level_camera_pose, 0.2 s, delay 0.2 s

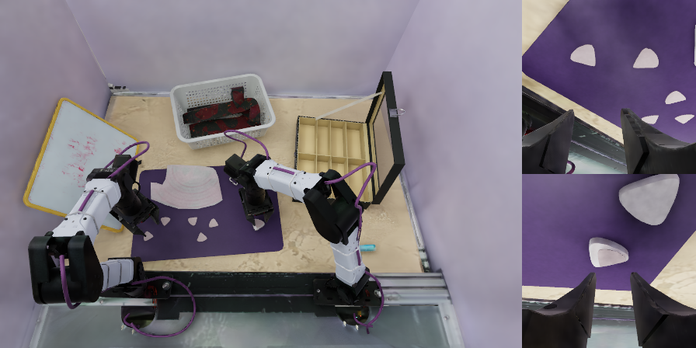R 34 949 367, 5 100 -1, 95 -5 29, 34. L -298 913 327, 0 100 -1, 60 1 80, 44. Camera 990, 4 87 49, 100 -4 0
R508737342505600499595495529034 L426728332500600499560501580044

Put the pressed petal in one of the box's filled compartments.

R508740343504600499596496526034 L426728332500600500560501580044
